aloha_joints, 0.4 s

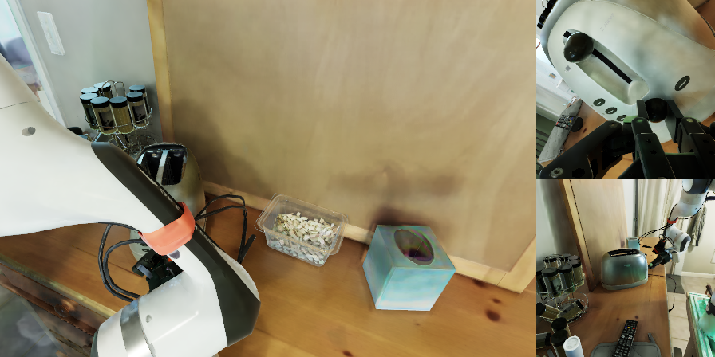R joints -30 22 -35 -136 67 81 71, 358 -202 65, 61 76 -22, 39 -52 -76, 23. Camera 93 -550 549, 73 34 -59, 46 -89 5
[-0.530, 0.384, -0.611, -2.376, 1.169, 1.415, 1.241, 0.26]

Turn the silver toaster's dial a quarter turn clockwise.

[-0.532, 0.387, -0.613, -2.379, 1.163, 1.414, 1.234, 0.07]
